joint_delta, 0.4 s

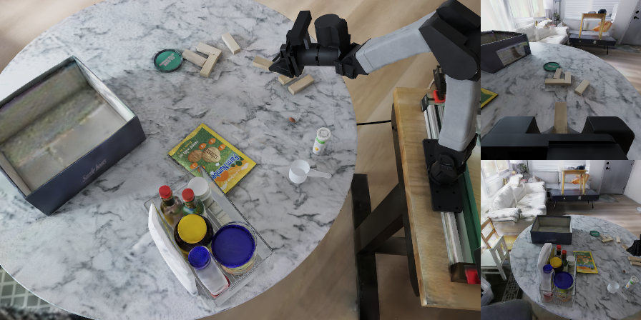R joints -38 112 57 32 -19 -8, 431 -274 63, 89 -28 -37, -30 -95 1, 21. Camera 468 454 905, 4 -46 -89, -100 -7 -1

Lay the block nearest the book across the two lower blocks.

R518397353562712603495
